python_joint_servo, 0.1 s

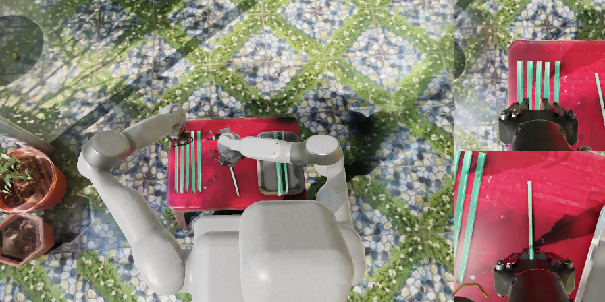R joints 5 82 -78 71 145 -30 59, 418 49 14, -1 0 -100, 25 -97 0, 7. L joints -29 -55 103 -75 -152 37 -33, 502 260 72, -1 0 -100, 4 -100 0, 24. Camera 47 56 1433, 29 0 -96, -2 -100 -1
right.servo_j([0.088, 1.423, -1.354, 1.238, 2.537, -0.531, 1.027])
right.gripper.move(0.007)
left.servo_j([-0.504, -0.965, 1.804, -1.301, -2.651, 0.638, -0.578])
left.gripper.move(0.024)

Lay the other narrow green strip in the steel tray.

right.servo_j([0.127, 1.400, -1.334, 1.300, 2.579, -0.522, 1.073])
right.gripper.move(0.000)
